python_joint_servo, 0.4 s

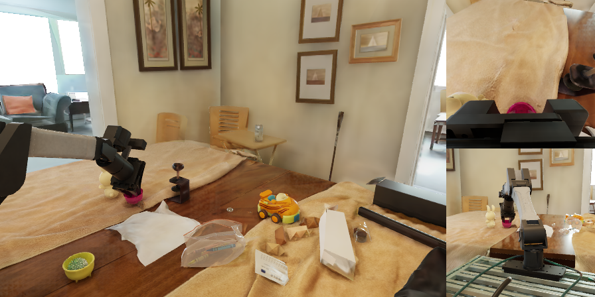R joints 33 148 129 -23 0 0, 542 351 32, 62 40 -67, 54 -84 0, 28. Camera 209 -451 427, 64 72 -28, 75 -66 1
arm.servo_j([0.574, 2.588, 2.249, -0.400, 0.001, 0.006])
arm.gripper.move(0.028)

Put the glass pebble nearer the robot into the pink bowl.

arm.servo_j([0.575, 2.476, 2.209, -0.380, 0.003, 0.004])
arm.gripper.move(0.027)
